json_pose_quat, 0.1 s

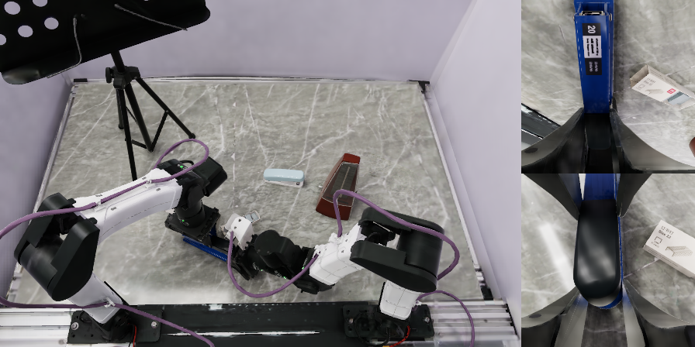R 159 49 20, 41 78 -47, 89 -47 -1, 35. L 186 104 67, 1 1 -100, 90 -45 0, 25. Camera -183 8 952, 53 -3 -85, -2 -100 2
{"right": {"position": [0.159, 0.049, 0.020], "rotation": [0.270, -0.734, -0.441, -0.441], "gripper": 0.035}, "left": {"position": [0.186, 0.104, 0.067], "rotation": [0.001, -0.850, -0.526, -0.005], "gripper": 0.025}}

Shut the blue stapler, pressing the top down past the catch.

{"right": {"gripper": 0.022}, "left": {"position": [0.185, 0.098, 0.048], "rotation": [-0.001, -0.848, -0.530, -0.003], "gripper": 0.022}}
